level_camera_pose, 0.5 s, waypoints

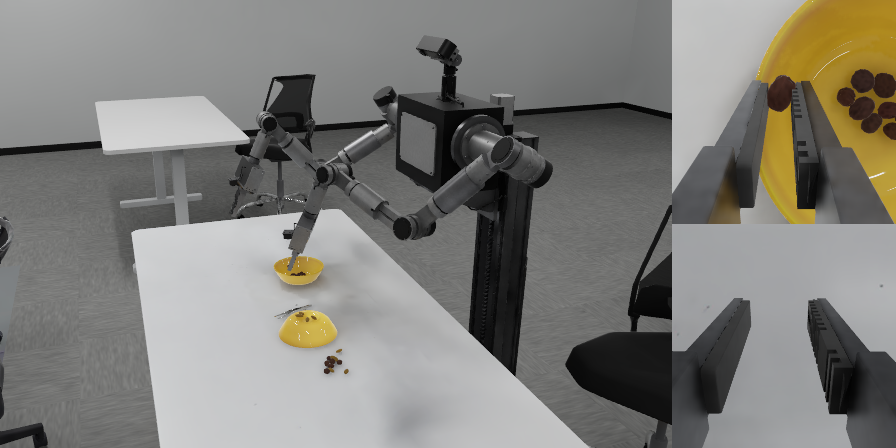R -332 716 2078, -40 91 -14, -33 0 94, 24. L -131 794 1820, -33 94 14, 16 -9 98, 10. Camera 869, 0 34 94, 100 0 0
R417679770460591486467500594024 L467698705467594514516491598010

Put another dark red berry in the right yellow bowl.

R417679770460591486467500594025 L474700719469593518527490596007
